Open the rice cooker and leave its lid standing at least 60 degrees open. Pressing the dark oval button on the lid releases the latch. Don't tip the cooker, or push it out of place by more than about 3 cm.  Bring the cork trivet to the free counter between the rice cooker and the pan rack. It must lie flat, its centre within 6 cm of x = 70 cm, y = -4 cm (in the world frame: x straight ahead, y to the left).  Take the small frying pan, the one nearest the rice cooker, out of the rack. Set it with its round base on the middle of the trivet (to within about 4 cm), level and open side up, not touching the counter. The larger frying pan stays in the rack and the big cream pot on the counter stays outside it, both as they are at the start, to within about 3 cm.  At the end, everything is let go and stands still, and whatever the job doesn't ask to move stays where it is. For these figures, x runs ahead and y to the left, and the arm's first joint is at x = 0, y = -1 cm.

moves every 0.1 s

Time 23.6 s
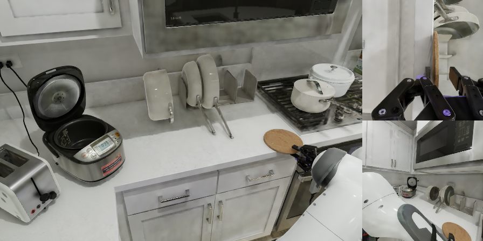C535 R629695472439507579496400506036e606615350

R507502510502504501465
R508503509502504501475
R508503509502504501485
R508503509502504501492
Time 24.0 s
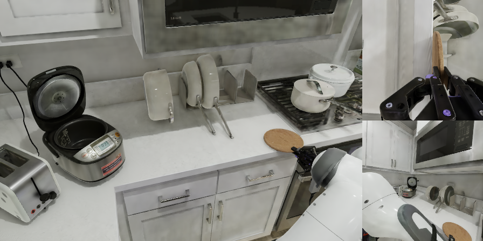C535 R629695473440507579496400506008e606615351

R507503508502503501492
R505503506501502501492
R504503503
R503502501
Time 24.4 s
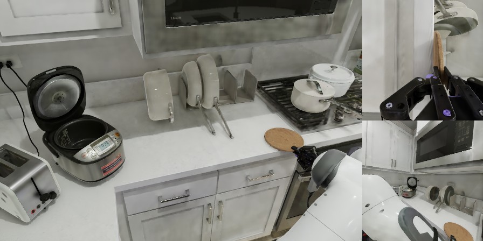C535 R630696475441505581498400504008e607617351

R502501499
R501501499
R499494498
R498487498
R496480497
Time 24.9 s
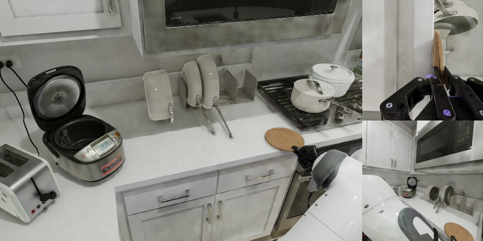C535 R631695475442505581497400504008e607617351

R494474496
R492475496
R491479495
R490485493
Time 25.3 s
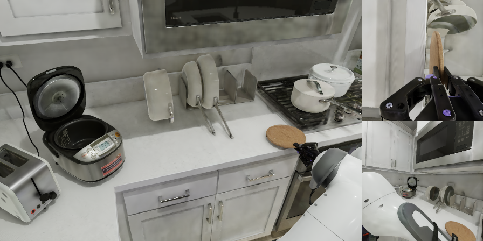C535 R632692476442505581495400503008e606615351

R490489493
R490491492
R491491493
R493492495
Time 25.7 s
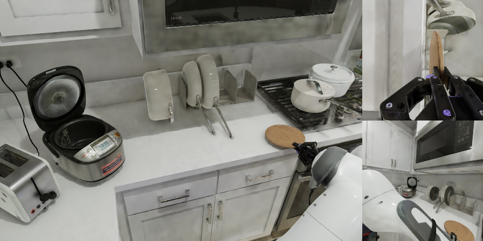C535 R630690475442506581497400505008e605613350

R496494496
R498497498
hold
hold
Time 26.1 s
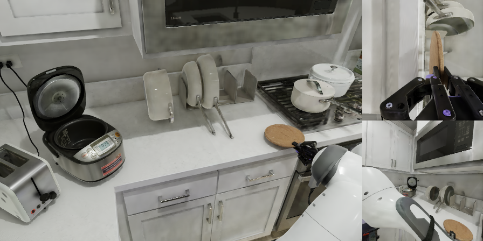C535 R629689474442506581497400505008e605611349

hold
hold
hold
R501501501
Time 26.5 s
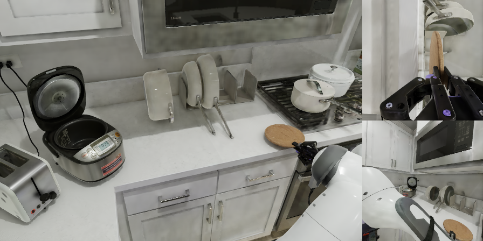C535 R629689474441505581498400505008e605611349

R501501501
R502502501
R502502501
R502502502
R501501502
R501501502
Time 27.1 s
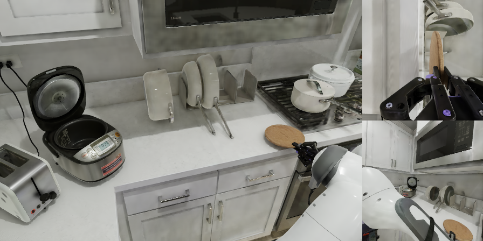C535 R629689474441505581498400505008e605612349

R501500502
R501500502
hold
hold
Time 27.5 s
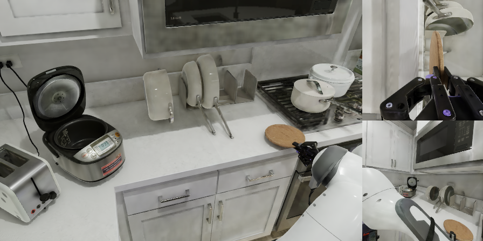C535 R629689474441505581498400504008e605612349

hold
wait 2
R491499498
R483497495500499499492
R460494487499497499492
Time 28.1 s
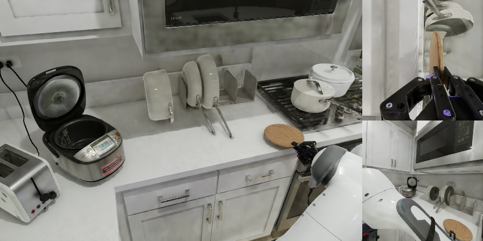C535 R628689475441505580498400504008e605612350

R439490478499496499492
R421485470498495498492
R411480465498495498492
R406478460497495497492
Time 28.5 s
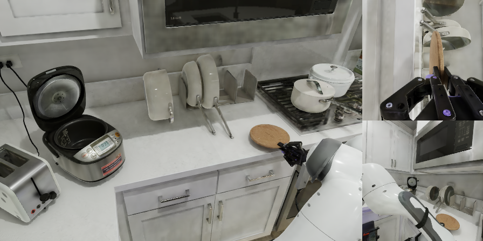C535 R611687471436504577498400503008e599605349

R405479457497495497492
R406481456497495497492
R407484456496496496492
R409488459496496495492
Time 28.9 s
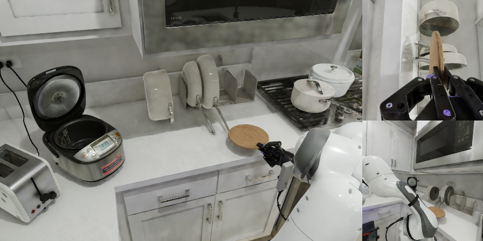C535 R584681463430504571498400503008e588593344

R410492463496496495492
R413499469495496494492
R415504474495496493492
R417509478494496492492
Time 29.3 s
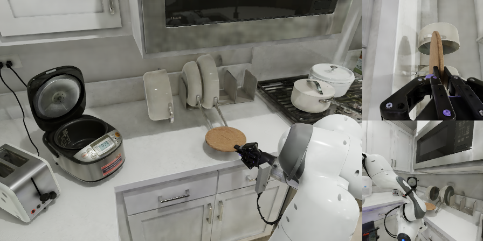C535 R555679457425506566496400505008e575584340

R418512482495496492492
R419513484495496492492
R420514485495496492492
R433517486496497492492
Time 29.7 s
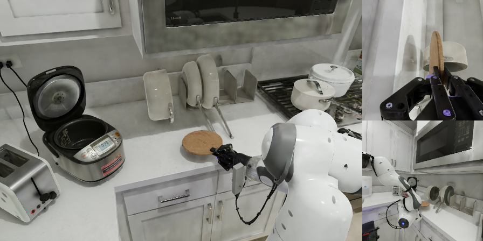C535 R529682455421511561492401508008e567582341

R446518487496498493492
R468520489497499494492
R485523491498500495492
R496521493498501495492
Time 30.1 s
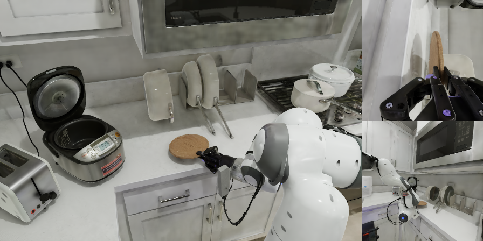C535 R518685454420514558489401509008e564582342

R500520494499501496492
R501515495499501496520
R501511496499501497520
R501507496499501497519
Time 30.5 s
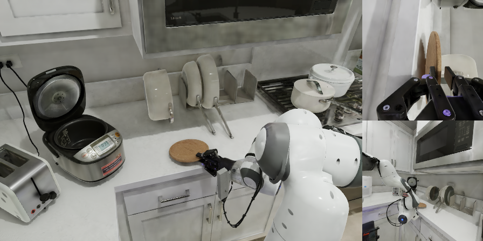C535 R517689454420515559489401510024e565583344

R501506496499501497509
R501506496499501497500
R501506496499501497500
R501505496499501497500
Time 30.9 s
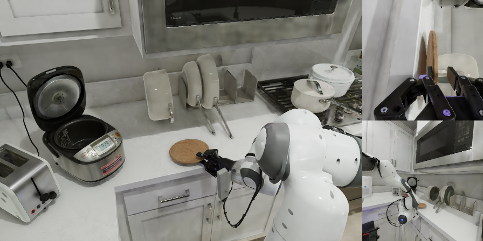C535 R518689454421516559488401510028e565583344

R500504496
R499502496
R499500496
R500499497
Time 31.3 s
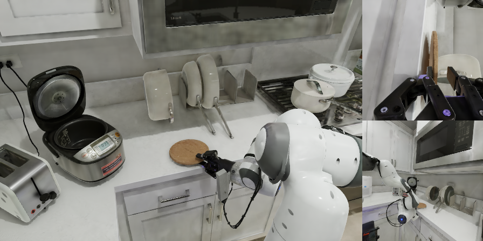C535 R517691453421517559487401511028e565583344

R501498498
R502497499
R501497499
R501498499
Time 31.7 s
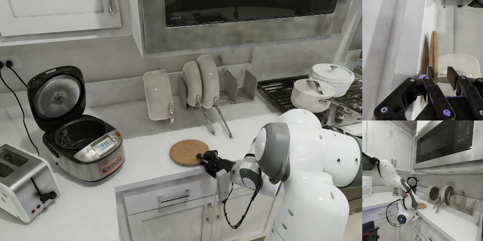C535 R518690453422517560486402510028e565583343

hold
hold
hold
R502501498498500498500
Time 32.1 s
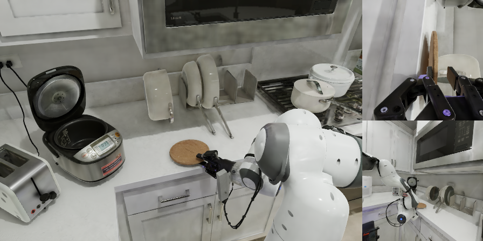C535 R518690453422518560486402510028e564582343

R505501496496500495500
R512502491492500490500
R517501485489499487500
R520491480489498488500
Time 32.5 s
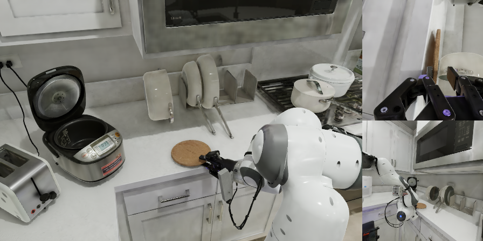C535 R521692452424526560479403515028e563581340

R521482478490498489500
R516465485489498485500
R512452493487498480500
R510450516493494471540
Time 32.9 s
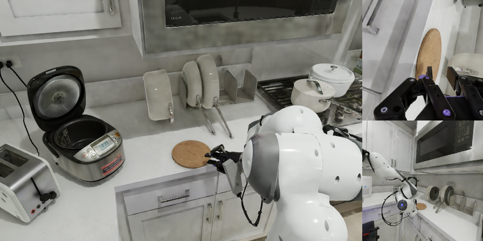C535 R528684448429546554461411525030e554576328

R507453538500490465540
R508463560507485462540
R510475574511482462540
R514485584513480462536
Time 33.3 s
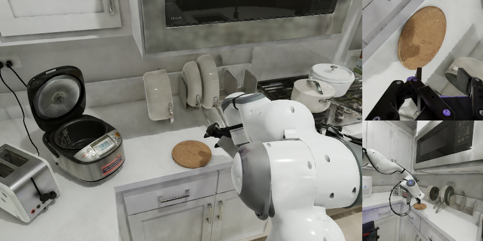C535 R531670460447569549425434511065e550575324

R516492590514479463527
R516495594514479463517
R516495596514479463508
R516495595514479463500
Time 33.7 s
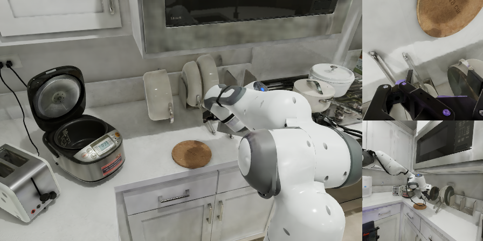C535 R535664480465578551407466488087e554578336

R517495594514479463500
R515500579511483470500
R512505565508487476500
R509510544503492485500
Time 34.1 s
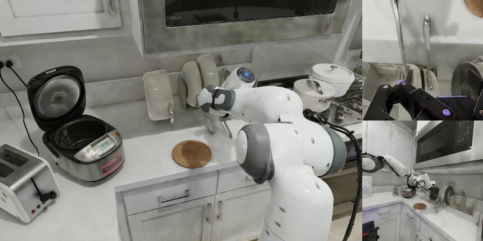C535 R538659502482579558406503467087e556585349

R507513529501496491500
R506514519499498495500
R506515513498499496500
R505516510498499497500
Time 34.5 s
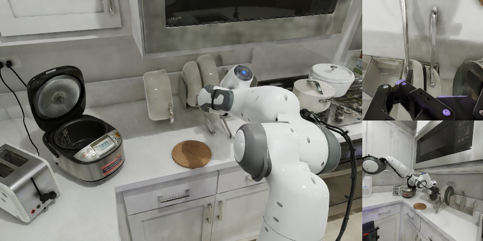C535 R539658506484579560406507465087e556587353

R505516509498500497500
R503515507498500498500
R502511505
R500505503
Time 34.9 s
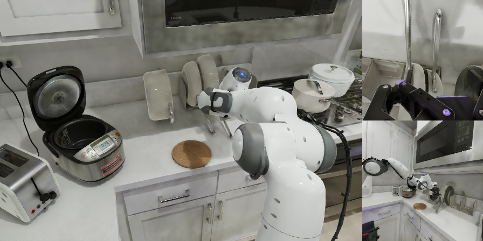C535 R540662508485580559407509465087e556589355

hold
R500498499
R500498497
R500499497
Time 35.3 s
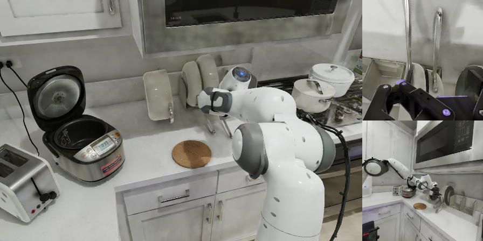C535 R540662509485580558407509465087e556590356

R500500497
R500500497
R500500497
R500499497
R500499497
R500499497
R499502501500500500460
R497504505501500500460
R491510516502499501460
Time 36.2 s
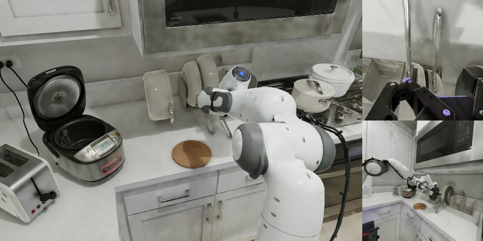C535 R539662508485580558407508465068e555590357

R487516528504499502460
R482522543506499502471
R479526556508499503481
R478529563509499503491
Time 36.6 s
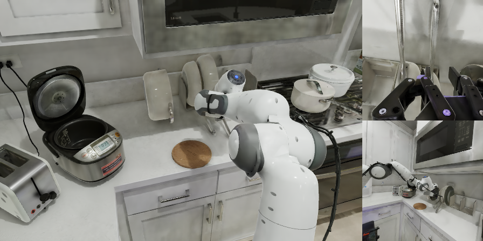C535 R534667515483578560407508464034e555595363

R479529565510499503500
R484528560509499503500
R488526554508500502500
R492523547506500501500
